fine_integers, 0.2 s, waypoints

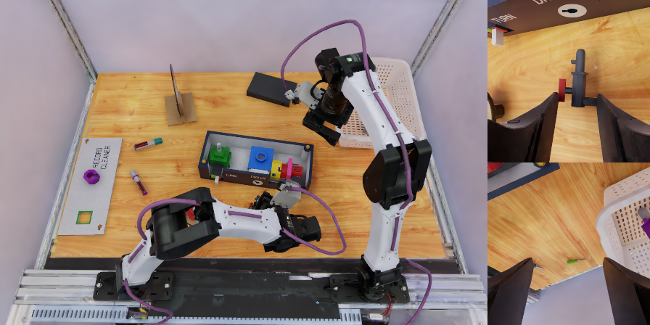R 383 -230 187, 11 0 -99, 87 -49 10, 73. L 209 -20 38, 81 17 -56, -13 -88 -46, 40. Camera -171 17 974, 50 1 -87, 1 -100 0
38312,-22971,18742,26539,15628,1512,7271,20898,-1957,3807,-24525,4696,-12138,4028

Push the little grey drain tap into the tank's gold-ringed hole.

38431,-22973,18554,26508,15587,1457,7304,23821,-1738,4242,-23946,4458,-12646,0
